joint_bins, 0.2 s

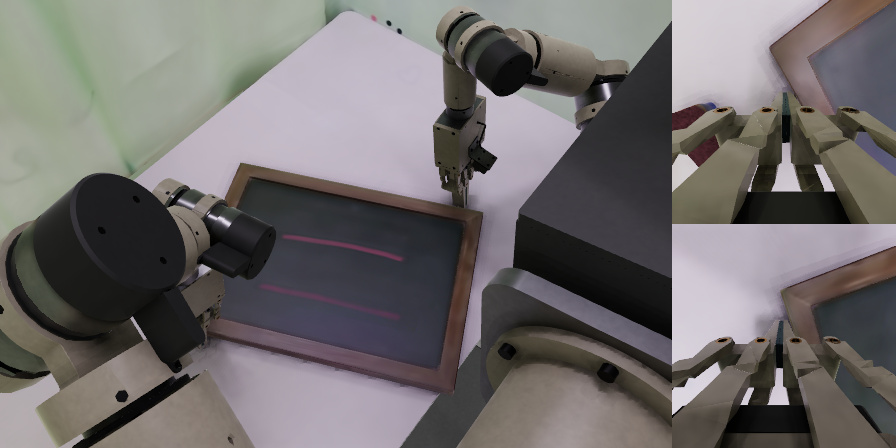R joints 147 -104 41 82 39 -125 61, 286 -215 22, -17 -2 -99, -9 100 -1, 0. L joints -38 103 -140 85 57 54 -70, 436 215 22, 7 4 -100, -13 -99 -5, 0. Camera 43 396 861, 36 -44 -82, -78 -63 0

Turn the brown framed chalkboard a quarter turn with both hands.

126 125 126 129 131 126 128 0 130 130 129 120 129 128 129 0
